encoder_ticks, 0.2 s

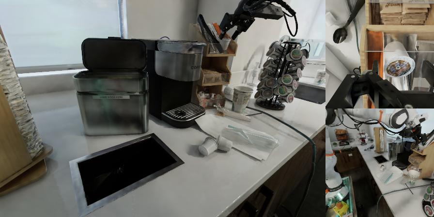R joints -10 11 -6 -98 2 144 -3, 731 -197 346, 55 -14 -82, 25 97 0, 69. Camera 267 487 351, 73 -54 -43, -58 -81 4
1934,2168,1985,934,2075,3685,2014,69

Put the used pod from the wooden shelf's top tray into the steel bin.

1933,2189,1984,948,2080,3694,2009,68
